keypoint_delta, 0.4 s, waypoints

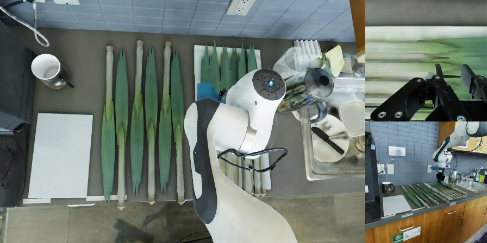R 220 772 153, -1 100 -1, 1 1 100, 32. Camera 998, 14 97 18, 99 -14 0

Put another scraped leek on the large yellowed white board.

R463509486531501507473500501
